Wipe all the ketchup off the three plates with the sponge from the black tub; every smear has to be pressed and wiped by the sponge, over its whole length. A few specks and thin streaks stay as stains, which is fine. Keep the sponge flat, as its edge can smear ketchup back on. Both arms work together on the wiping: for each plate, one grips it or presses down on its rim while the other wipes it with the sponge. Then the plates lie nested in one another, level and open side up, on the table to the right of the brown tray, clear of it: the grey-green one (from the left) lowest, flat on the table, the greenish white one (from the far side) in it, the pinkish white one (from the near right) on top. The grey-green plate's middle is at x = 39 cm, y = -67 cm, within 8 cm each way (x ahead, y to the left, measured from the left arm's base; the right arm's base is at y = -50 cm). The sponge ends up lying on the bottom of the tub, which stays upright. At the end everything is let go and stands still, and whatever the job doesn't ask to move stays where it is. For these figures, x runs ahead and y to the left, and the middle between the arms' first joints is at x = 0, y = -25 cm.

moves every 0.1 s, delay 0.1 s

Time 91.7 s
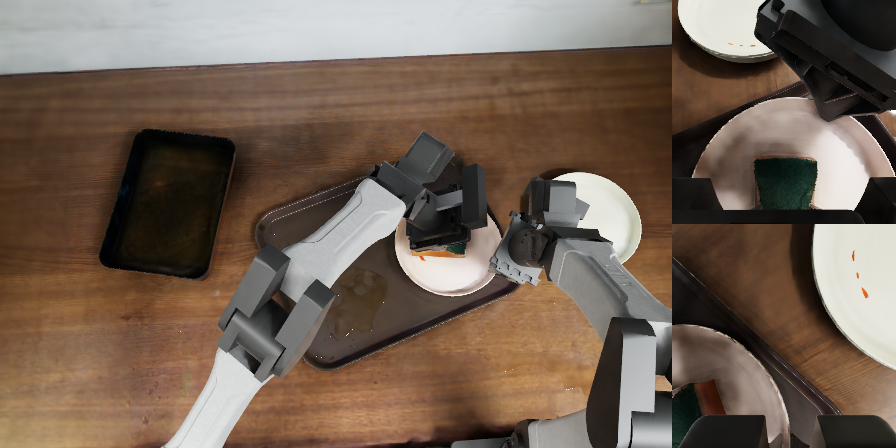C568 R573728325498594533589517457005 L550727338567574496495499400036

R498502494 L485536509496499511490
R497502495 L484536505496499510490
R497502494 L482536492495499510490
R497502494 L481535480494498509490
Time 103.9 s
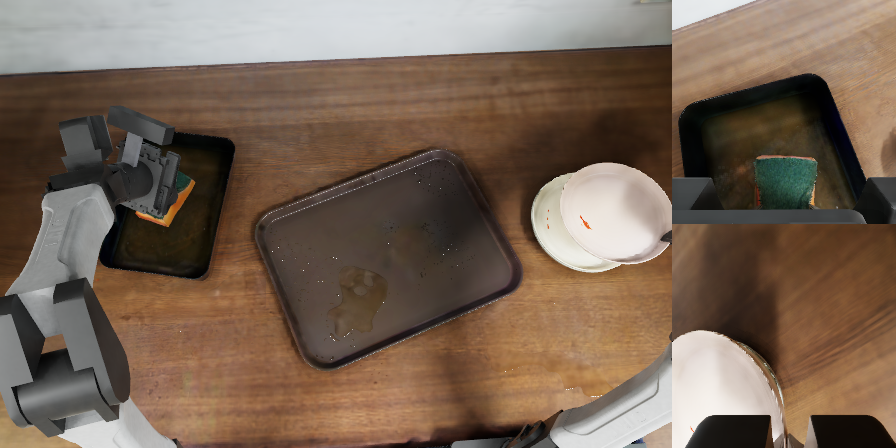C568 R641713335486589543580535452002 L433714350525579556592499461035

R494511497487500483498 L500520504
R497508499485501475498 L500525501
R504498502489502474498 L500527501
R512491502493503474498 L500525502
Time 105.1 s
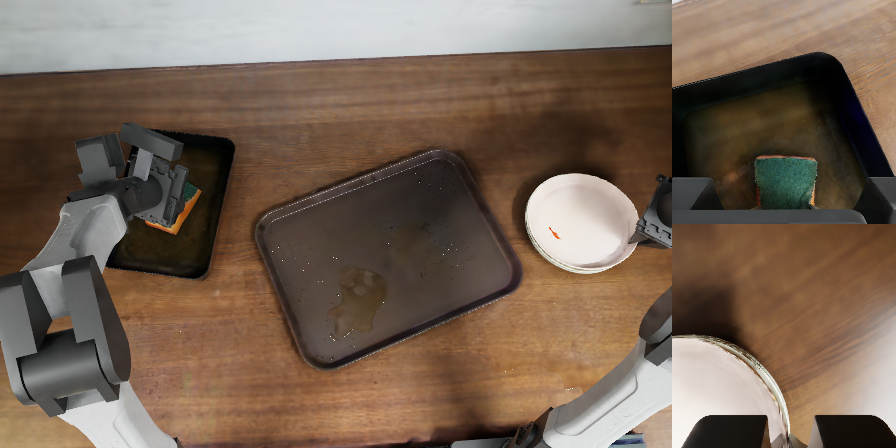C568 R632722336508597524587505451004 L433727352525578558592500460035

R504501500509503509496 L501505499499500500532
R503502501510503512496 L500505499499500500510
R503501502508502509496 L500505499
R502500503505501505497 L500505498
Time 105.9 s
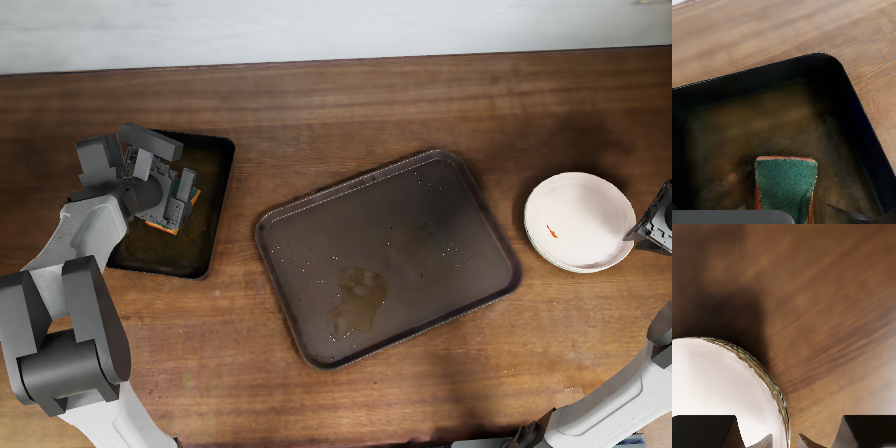C568 R632722336499595532584518450022 L433727352525578558592500460067

R502494501 L498438491
R504487500 L497421484
R507470498 L497421473
R510453496 L495431466
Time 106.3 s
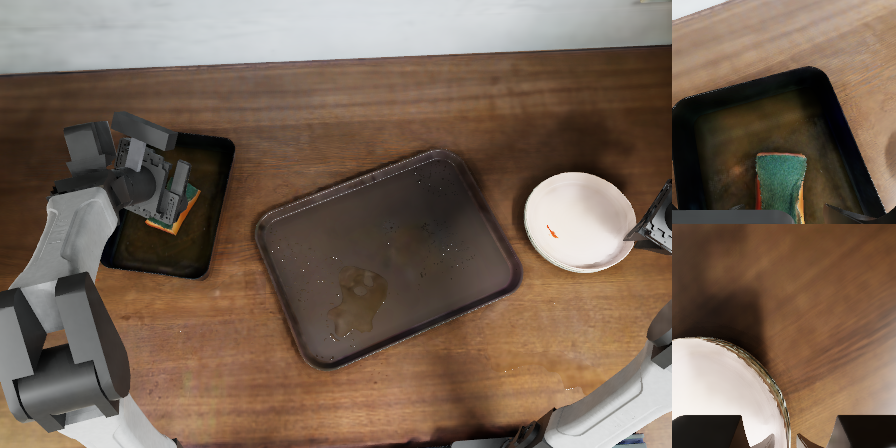C568 R632722336499595532584518450019 L434715350525578557592499460067

R513436489507501500500 L496453466
R512426480512503499500 L498469469497500499500
R508428470517504500500 L501482478497501499500
R506431469520504499500 L502488484497501499500
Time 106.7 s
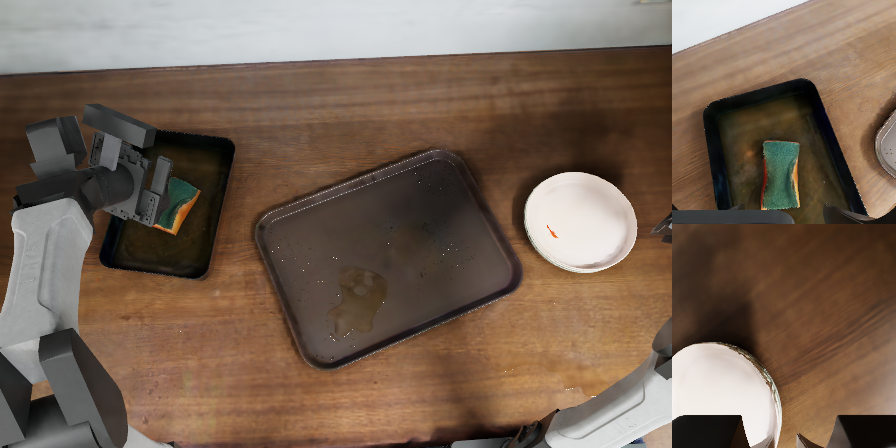C568 R638707334501592539583521449019 L432701343525577559592501461067

R500449475517502500500 L502488488
R496467483514500501500 L501487491
R494483493509498502500 L501487492
R493490499505498502500 L500486493
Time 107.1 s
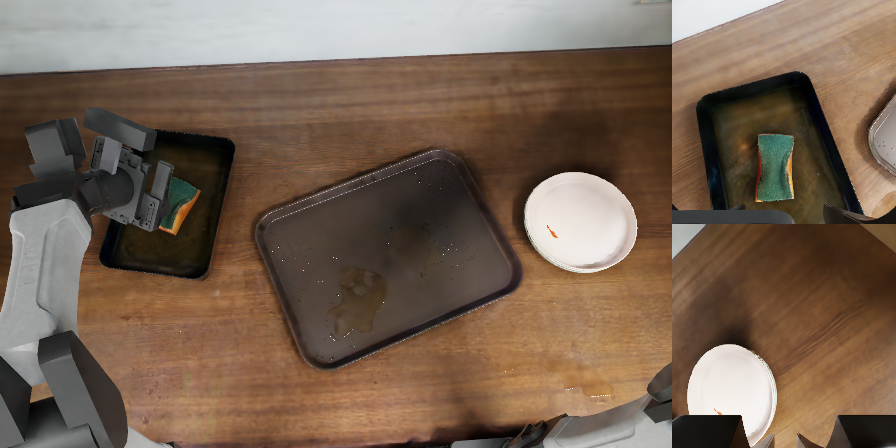C568 R641692325505585553581528448019 L432702341526578557592499460067

R496490502504498500500 L500486494
R497490502504499499500 L500486494
R498490501503499499500 L500486494
R498490501503499499500 L500486494
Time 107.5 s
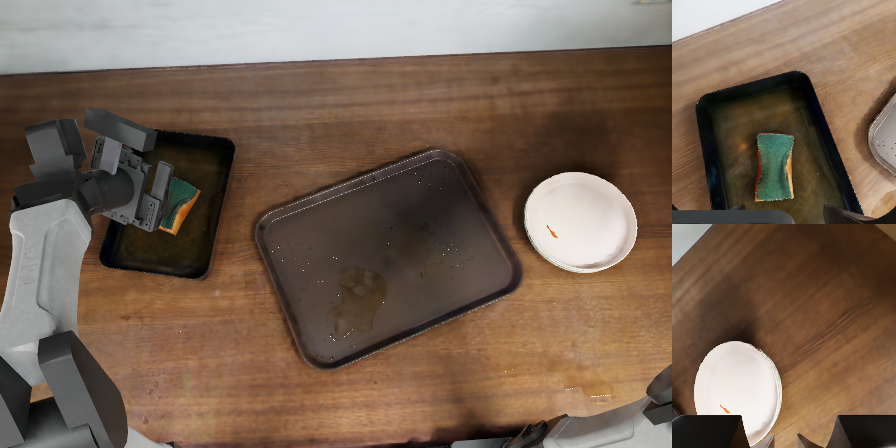C568 R640692325503584555581530449019 L432702341526578556592499460067

R498490501503499499500 L500486494
R498490501503499499500 L500486495
R498490501503499498500 L500489498
R499490501503499498500 L500492499
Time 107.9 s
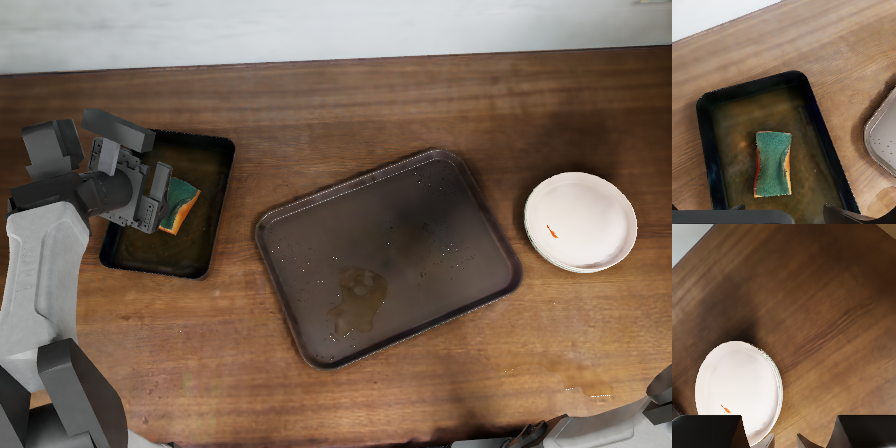C568 R640692326503584555581530449019 L432700340526578556592499460067

R499490501503499498500 L499494500
R499490501503500498500 L499493500
R499490501503500499500 L499493500
R499490501503500499500 L499493500
R499490501503500498500 L499493500
R498490501503499498500 L499493501
R499490501503499499500 L499493500
R499490501503500498500 L499493501
R499490501503500498500 L499493501
R499490501503500498500 L499493501
R499490501503500498500 L499493500
R499490501503500498500 L499493501
R499490501503500498500 L499493501
R500491501 L499493501
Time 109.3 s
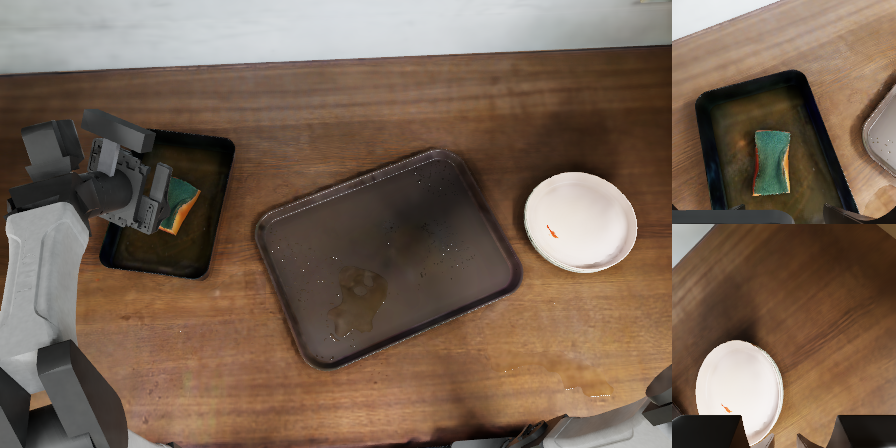C568 R640692325503583555581530450019 L432700339526579556592498460067

R500491501 L499493501
R500491501 L499493501
R500491502 L499493501
R500491502 L499493501
R500491502 L499493501
R500491501 L499494502
R500491501 L499497502
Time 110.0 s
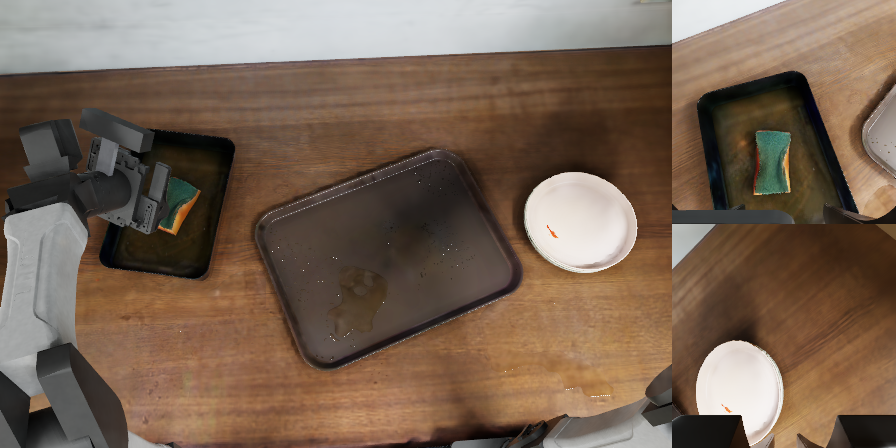C568 R640692325503583555581530450019 L432699339526578557592499460067

R500492501 L500500501
R500493502
R500494501
R500494501
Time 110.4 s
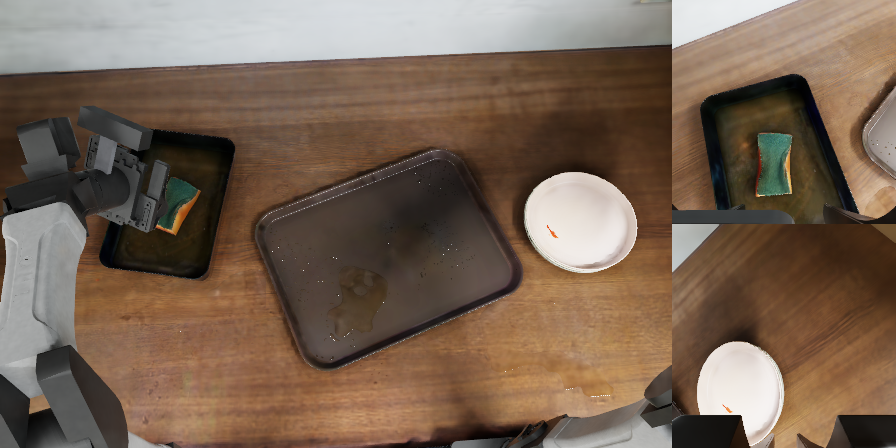C568 R640691325503583556581530450019 L432698340526578557592499460067

R500495501
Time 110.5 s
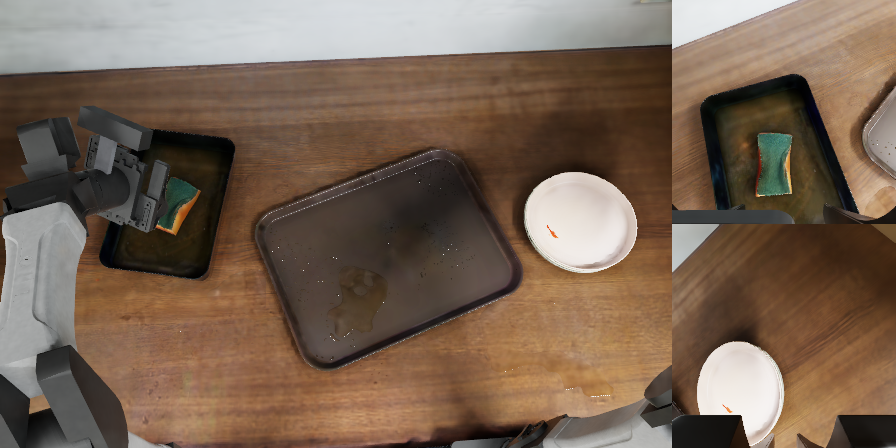C568 R640691325503583556581530450019 L432698340526578557592499460067

done
